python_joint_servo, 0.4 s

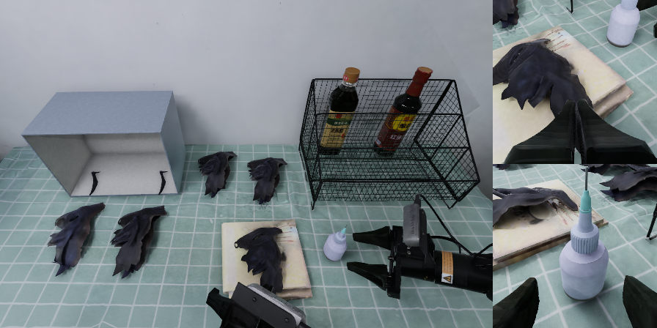R joints -28 115 -23 -90 -67 1, 264 -197 50, 40 82 -41, 90 -44 0, 63. L joints -85 102 -26 -60 -49 13, 181 -3 71, 72 -46 -53, -53 -85 2, 0. Camera 26 38 561, 69 -2 -72, -2 -100 1
right.servo_j([-0.488, 2.002, -0.408, -1.569, -1.174, 0.016])
right.gripper.move(0.063)
left.servo_j([-1.480, 1.785, -0.448, -1.046, -0.862, 0.233])
left.gripper.move(0.000)

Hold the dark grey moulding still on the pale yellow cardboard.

right.servo_j([-0.311, 2.070, -0.443, -1.377, -1.170, -0.028])
right.gripper.move(0.064)
left.servo_j([-1.430, 1.943, -0.496, -0.916, -0.913, 0.105])
